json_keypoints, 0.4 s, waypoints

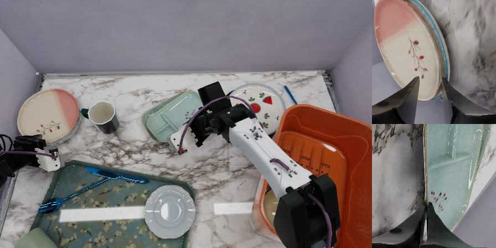R 511 -26 71, 21 56 -80, 65 53 54, 3. L 469 462 46, 69 -31 -65, -69 -2 -72, 32. Camera 159 -2 772, 45 -1 -89, -1 -100 0
{"right": {"points": [486.4, -93.5, 167.3, 503.5, -32.2, 64.9, 518.8, -19.7, 77.7]}, "left": {"points": [386.3, 499.6, 125.1, 451.1, 462.0, 27.8, 487.0, 462.9, 65.2]}}

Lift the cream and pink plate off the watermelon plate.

{"right": {"points": [487.4, -93.5, 213.4, 518.6, -26.6, 118.2, 530.0, -16.5, 131.1]}, "left": {"points": [386.3, 499.5, 125.1, 451.5, 462.2, 28.1, 486.9, 462.9, 65.1]}}
